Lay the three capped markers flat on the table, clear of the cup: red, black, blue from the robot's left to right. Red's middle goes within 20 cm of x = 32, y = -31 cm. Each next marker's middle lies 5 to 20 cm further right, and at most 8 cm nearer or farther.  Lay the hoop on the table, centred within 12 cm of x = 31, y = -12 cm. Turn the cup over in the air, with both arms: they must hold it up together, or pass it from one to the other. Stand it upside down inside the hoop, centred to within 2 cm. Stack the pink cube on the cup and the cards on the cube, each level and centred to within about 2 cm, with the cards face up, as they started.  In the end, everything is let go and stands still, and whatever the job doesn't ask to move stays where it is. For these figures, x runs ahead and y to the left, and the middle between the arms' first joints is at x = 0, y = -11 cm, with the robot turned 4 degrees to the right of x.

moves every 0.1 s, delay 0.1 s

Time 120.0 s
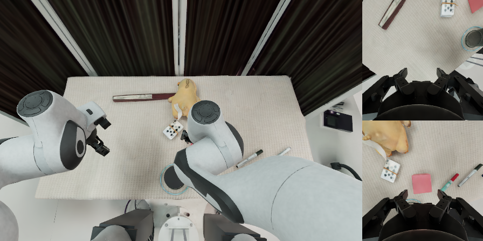C569 R519691296505600499596495472085e551551217 L424676295501600500571499430085e441548198

R498515505500493505500
R498516505500494505500
R499513505500495504500
R499513504501496503500
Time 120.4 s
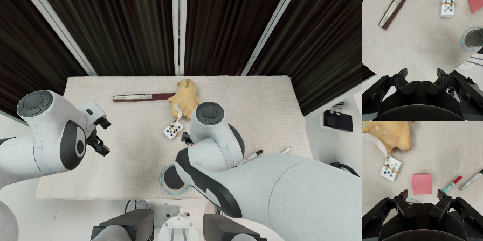C569 R518694296502600499597498477085e551552219 L424676295501600500571499430085e441548198

R498513504501497502500
R498512504501498502500
R498510504501498502500
R498508504501498502500
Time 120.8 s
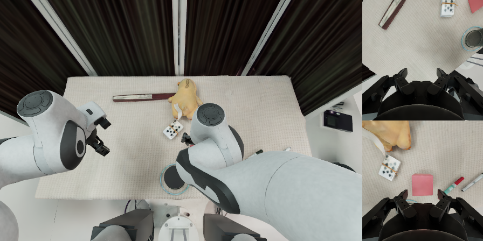C569 R518696296502600499597498478085e551552221 L424676295501600500571499430085e441548198

R499506505501498502500
R499505505
R499504505
R499504504
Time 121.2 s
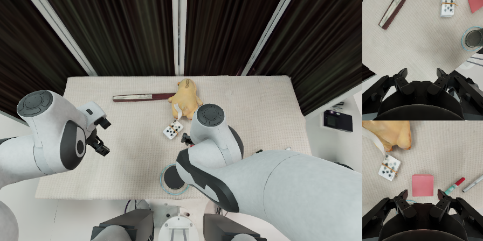C569 R518697297501600499598499479085e550553222 L424676295501600500571499430085e441548198

R499503502
R499502501
hold
hold
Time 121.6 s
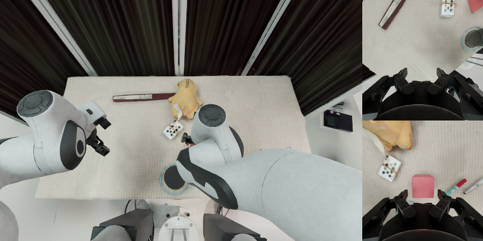C569 R518698297500600500598500479085e550553223 L424676295501600500571499430085e441548198

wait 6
R500503502
R500507503
R501514504500501500500
R502521505
R502526505
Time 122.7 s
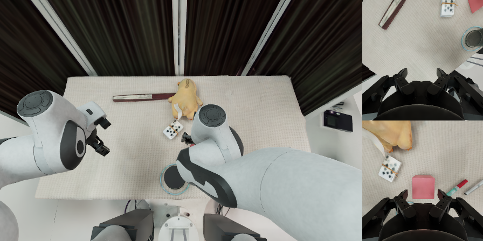C569 R518699298500600500598500479085e550554224 L424676295501600500571499430085e441548198

R502529505
R502526505
R501522504
R501515504
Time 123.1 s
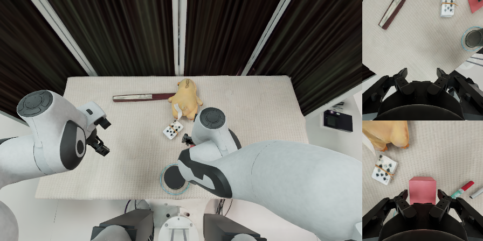C569 R519707298499600499597501478085e549556230 L424676295501600500571499430085e441548198

R500510503
R500505503
R501503503
R501502503501500498460
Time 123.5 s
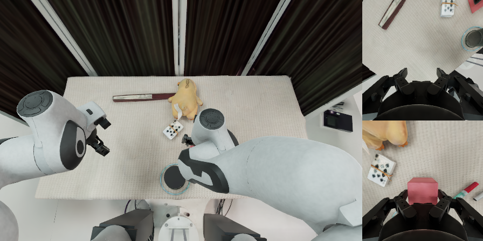C569 R519708299499600499597501478085e548558233 L424676295501600500571499430085e441548198

R502502502501500498460
R501502501501500499463
R500502501500501499473
R500502500500501500482
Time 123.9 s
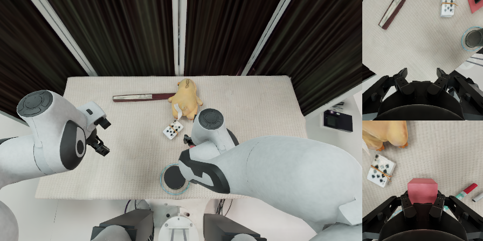C569 R519708299500600500598500479060e548558233 L424676295501600500571499430085e441548198

R500502500500501500485
R500502500500501500485
R500501500500500500485
hold
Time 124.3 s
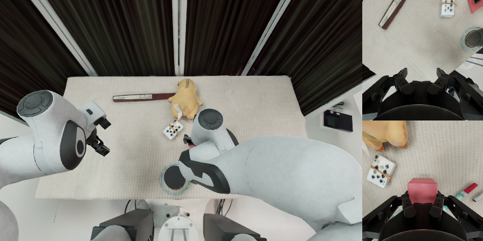C569 R519709299500600500598500478060e548558233 L424676295501600500571499430085e441548198

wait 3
R500490499
R500480499
R500464499
R500448498
R500438497
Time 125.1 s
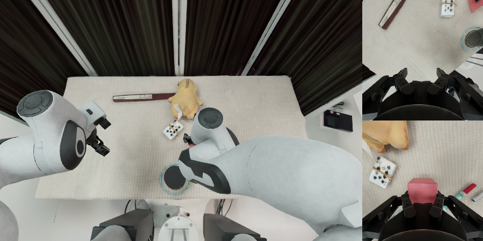C569 R519705301501600500598500478060e549556230 L424676295501600500571499430085e441548198

R500435494
R500445492
R501457490
R501472489
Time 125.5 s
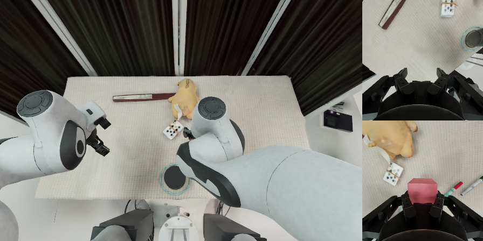C569 R519692302501600502597499477060e551552221 L424676295501600500571499430085e441548198

R501483488497499502490
R501489488497499502490
R500492488497499502490
R500491489
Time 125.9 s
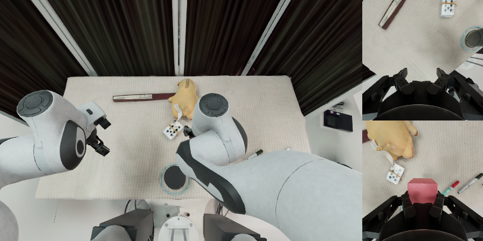C569 R519689302502600501597499477060e552551217 L424676295501600500571499430085e441548198

R500491490
R500491491
R501493493
R501495495
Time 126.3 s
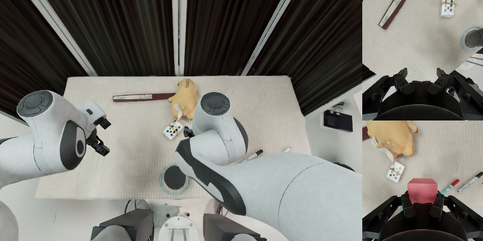C569 R519687300500600499598500478060e552551216 L424676295501600500571499430085e441548198

R501498497
hold
hold
R500502501
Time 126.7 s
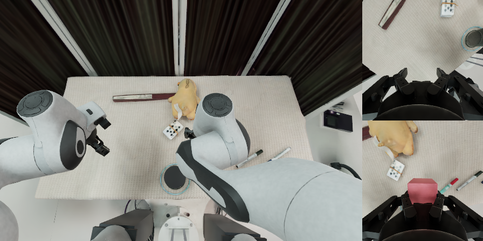C569 R519686299500600499598500478060e553550213 L424676295501600500571499430085e441548198

R499502502
R499502502
R499502502
R499502502
R499502502
R499502502
R493497494
R487493486
R479486476
R475480466
R477478466
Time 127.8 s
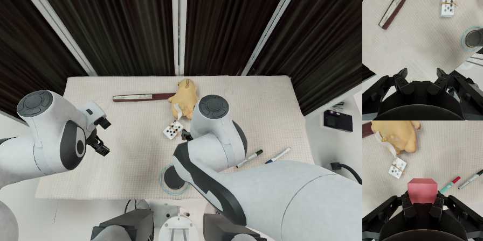C569 R515685296499600499598501479060e552550212 L424676295501600500571499430085e441548198

R478474463
R479473461502502499490
R480473460502503499490
R478476458501503499490
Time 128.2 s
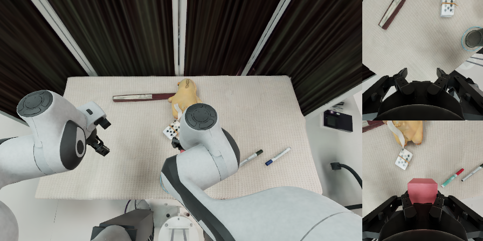C569 R506679286499600499598500480060e553549202 L424676295501600500571499430085e441548198

R478478457
R480481460
R482489463
R486495468
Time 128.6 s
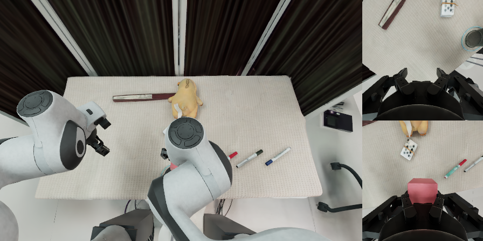C569 R498674276499600499598500480060e554548194 L424676295501600500571499430085e441548198

R489500473
R493502479
R496504484
R497505488502502500490
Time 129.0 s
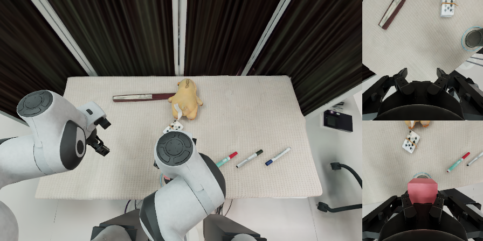C569 R495675269500600498598499480060e555548191 L424676295501600500571499430085e441548198

R497506491502502500490
R497507492502502500490
R496507493502503501490
R496508495502503501490
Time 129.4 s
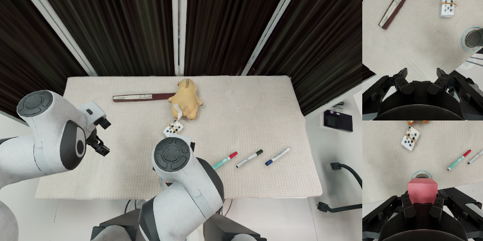C569 R494677267501600498598499480060e554548191 L424676295501600500571499430085e441548198

R497509497502503501490
R497508498
R497506498
R497504499
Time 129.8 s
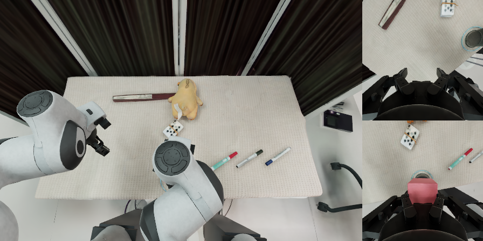C569 R494679267500600499598499480060e554548191 L424676295501600500571499430085e441548198

R497502499
R497502499
R497502499
R498502498
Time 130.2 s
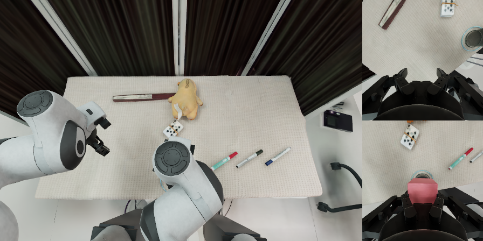C569 R494679267500600499598500478060e554548191 L424676295501600500571499430085e441548198

R499501499
R500501499
hold
hold
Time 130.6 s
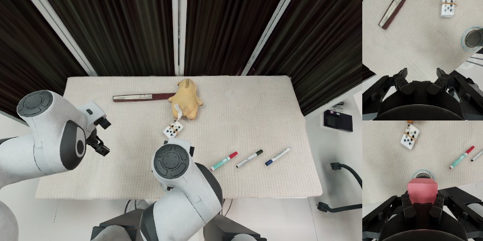C569 R493679266500600500597500477060e554548192 L424676295501600500571499430085e441548198

R501499501
R501499501
R501499501
R501499501
R501499501
R501499501
R501502501
R501505501
R501507501
R502510501
R501510501
R501508501
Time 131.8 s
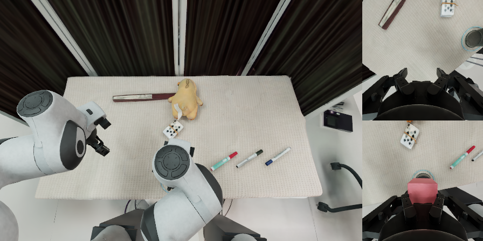C569 R493681266499600500597501477060e554548192 L424676295501600500571499430085e441548198

R501506501
R501504502
R501503502500500499525
R501502502500500499525
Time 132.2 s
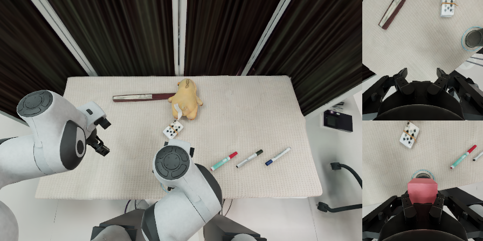C569 R493682266499600500597500478060e553548193 L424676295501600500571499430085e441548198

R501502502500500499525
R501502502500500500516
R500501502500500500507
hold
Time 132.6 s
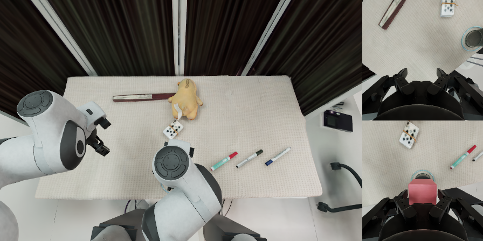C569 R494682266500600500597500478085e553548194 L424676295501600500571499430085e441548198

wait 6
R499495500
R500492500
R500485499 L511502504
R501479498 L522505508
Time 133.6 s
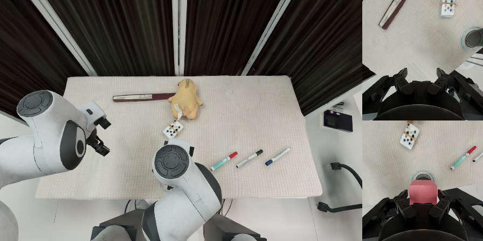C569 R493682267499600500597501478085e553548193 L425676295501600500571499430085e441548198

R503471497 L535508513
R505466496 L543511517
R506467495 L543511518
R512469494 L543510520
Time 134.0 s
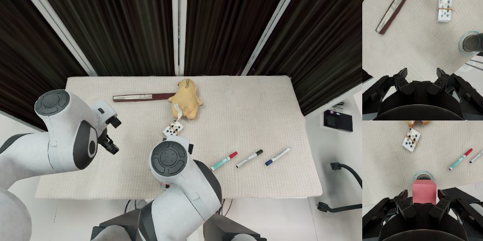C569 R493675268500600501597500477085e555548190 L435678298500600501571500430085e441548201

R518471493 L543510521
R522473493 L545510522
R531477493 L547511523
R539482492 L548511523
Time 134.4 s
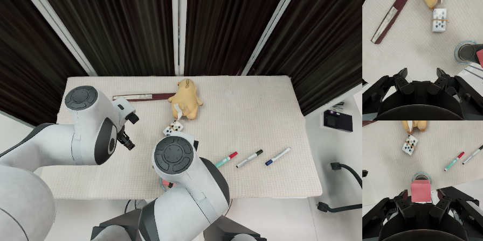C569 R497668269501600501597499476085e559549183 L448681302501600501571500430085e441548208

R546487491 L548511523
R537492489 L533509518
R540495489 L532509519
R543496489 L532510519
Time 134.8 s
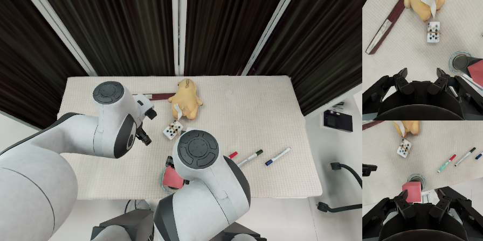C569 R507665269500600500597500476085e563550177 L460683306502600500571499430085e442549215

R550497490 L538511521
R541497490 L532509518
R543497490 L534512518
R544498489 L535514519
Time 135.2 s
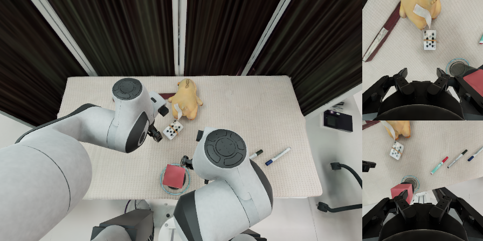C569 R519665270501600500597499475085e565552171 L470686310501600500572499430085e442550223

R549498489500497501500 L539516521
R538498489 L531513518
R536498489 L531518518
R532498488499497501500 L527521517
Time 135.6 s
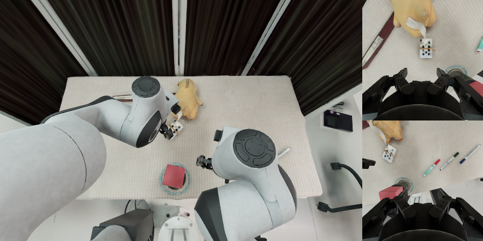C569 R531665270501600501597499475085e567554166 L480689313501600500571499430085e442553231

R531499489499497501500 L526522517
R525499489499497501500 L522520515
R519500489499497501500 L517519514
R514500489499497501500 L512517513
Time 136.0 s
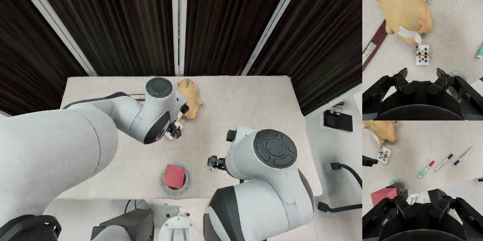C569 R539665270501600501597499476085e568555163 L487695315501600500571499430085e442556239

R510500489499497502500 L508515512
R509500489499497502500 L506513511
R508500489499498502500 L505511510
R507500489 L505509510
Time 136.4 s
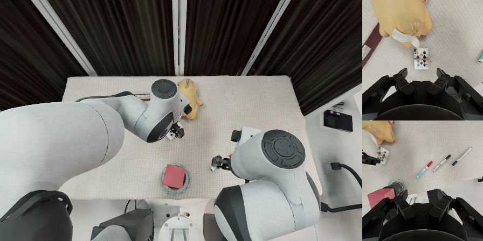C569 R542665270501600501597499476085e568556162 L489699316501600499572498430085e443558243

R505500489499497501500 L504508509
R503500489499497501500 L503509509
R502500489499497501500 L501508508
R501500490499497501500 L500506508
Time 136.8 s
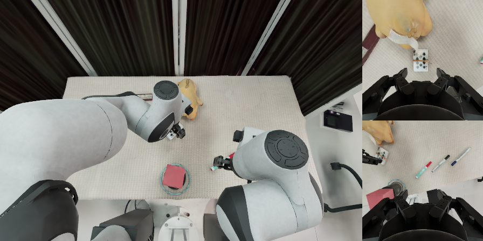C569 R542664269501600501597499476085e568556161 L490702317501600499572498430085e443560246

R501500490499497501500 L500503507
R501500491 L500501508
R500500493 L501500508
R499500496 L501500507
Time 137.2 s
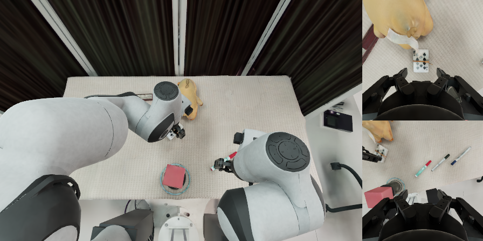C569 R543665267501600500598499478085e568557159 L489703318501600500572499430085e443560247

R498500498 L501500504
R498500500
R497500501
R497501501
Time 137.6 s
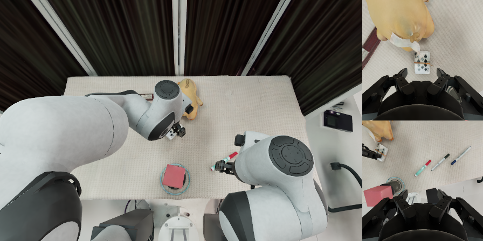C569 R543664267501600501598499478085e569558157 L490703319501600500571499430085e443561248

R497501501
R498501501
R498501501
R498501501
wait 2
R499500502
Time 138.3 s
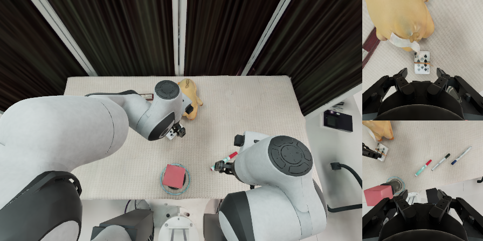C569 R543665266501600500598499479085e569558158 L490703319501600500571499430085e443561248

R499499502
R499499502
R499498502
R499499502
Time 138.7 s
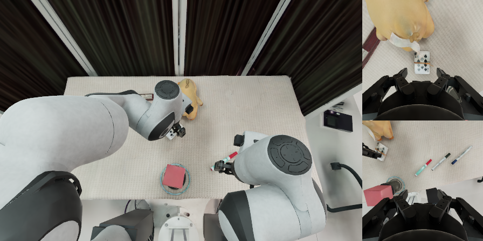C569 R543665267500600500598499478085e569558158 L490703319501600500571499430085e443561248

hold
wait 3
L501505501
L503511504
L505520505
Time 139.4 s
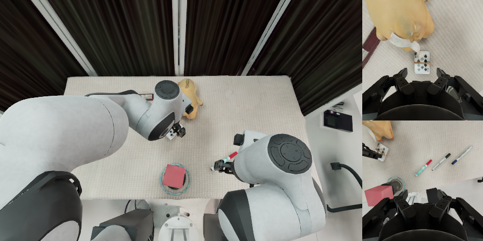C569 R543665267500600500598500478085e569557159 L490703319501600500571500430085e443561248

L507529507
L508532507
L507533507
L506527507
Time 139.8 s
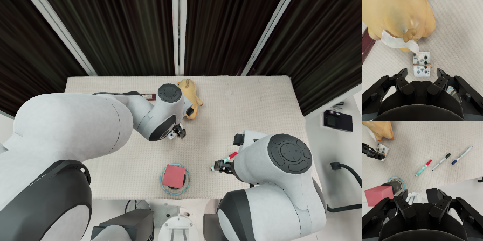C569 R543665267500600500598500478085e569557159 L490710319500600500571500430085e445564252

L505520507
L504512507
L504506506
L504503506
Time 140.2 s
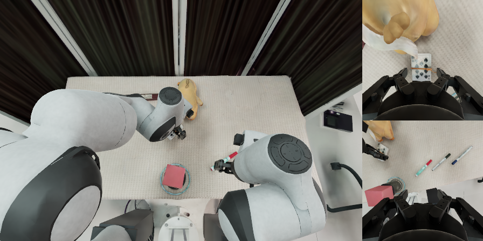C569 R543665267500600500598500478085e569557159 L491714319500600499571500430085e446567256

L503503505
L503503504500500500460
L502504502500500500460
L501503501500500500460
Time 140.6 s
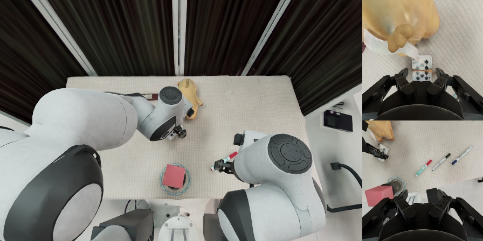C569 R543665267500600500598500478085e569557159 L491714321500600500571500430072e446567256

L500502500500500500466
L500500500500500500476
L499499500500500500485
L499499500500500500486
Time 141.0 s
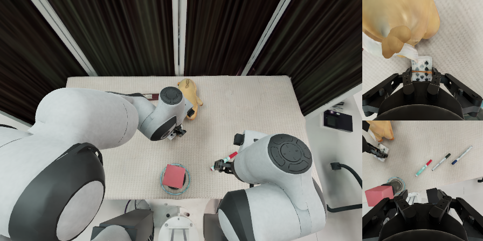C569 R543665267500600500598500478085e569557159 L492715321500600500571500430053e446567256

L499499500500500500486
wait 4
L499487500
L499474500
L499454499
L499436497
L497428495
L495427493
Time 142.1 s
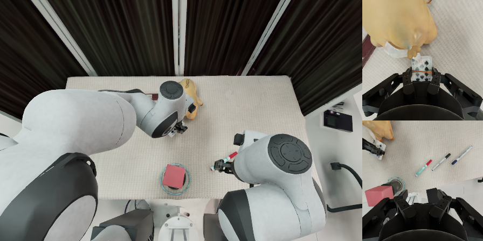C569 R543665267500600500598500478085e569557159 L493703323501600501572500431053e445563250

L494442490
L493457488
L494476486
L494489486497501500490
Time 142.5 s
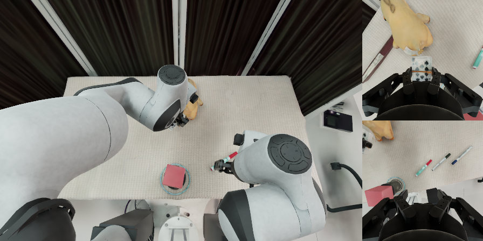C569 R543665267500600500598500478085e569557159 L493688324500600503572502431053e444557241

L495497486497501500490
L495499487497501500490
L496498488497501500490
L497497490497501499490
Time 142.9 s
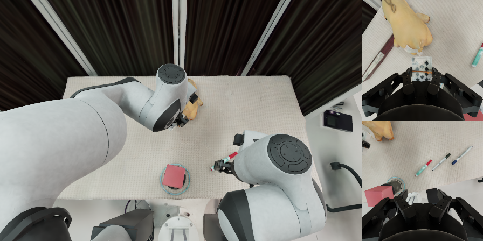C569 R543665267500600500598500478085e569557159 L492688323500600502572501431053e444556239

L497496491
L497495494
L498496496
L499497498
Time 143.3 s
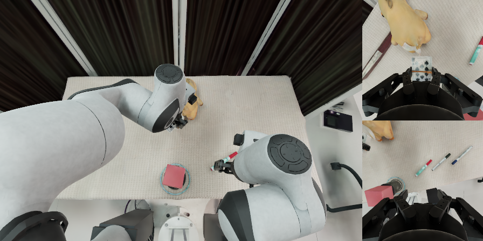C569 R543665267500600500598500478085e569557159 L492687321501600500572499431053e444556238

hold
hold
hold
L500502501
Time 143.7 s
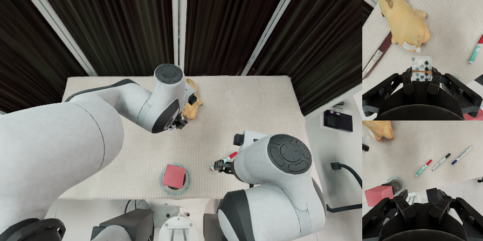C569 R543665267500600500598500478085e569557159 L491687320501600500572499430053e444555237

L501502501
L501502501
L501501501
L501501501
L501501501
L501501501
L501495491500497500490
L502488481500494500490
L502477465500490501490
L501466451501486501490
L500456439502483502490
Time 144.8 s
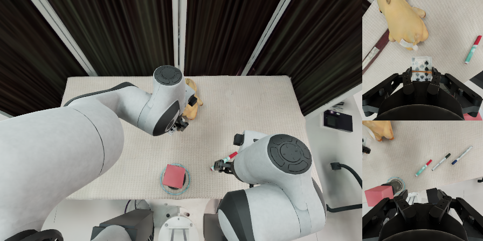C569 R543665267500600500598500478085e569557159 L493685316503600498575496434053e444554233

L499451432503481503490
L497454434503482504490
L495460440504484504490
L494466446504485503490
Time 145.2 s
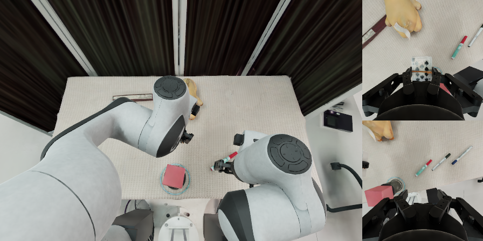C569 R543665267500600500598500478085e569557159 L495672297502600497586497448053e445549210

L493477462503488502490
L494481462503488502490
L496483460502487501490
L499483455502487501490
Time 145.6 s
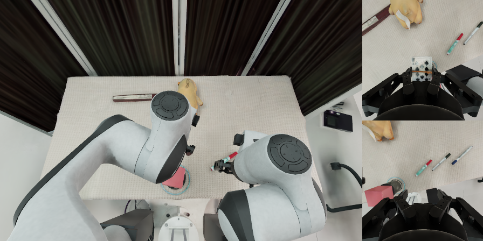C569 R543665267500600500598500478085e569557159 L494666286501600498591498458053e444549193

L499486465502490501490
L499491466503490502490
L498496469503490501490
L498500469502490501490
